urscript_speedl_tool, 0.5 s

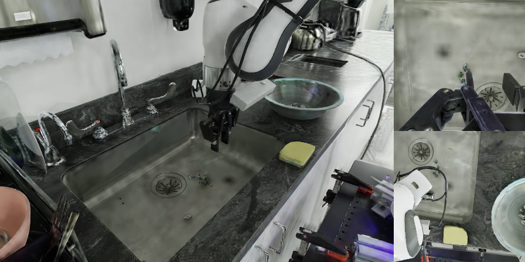R 50 380 560, -1 100 -1, -65 -2 -76, 40. Camera 572, -2 52 86, 100 3 0

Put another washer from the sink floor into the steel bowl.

speedl(in_tool([-0.009, 0.120, 0.088, 0.01, 0.01, 0.10]), a=5)
rq_move(134)
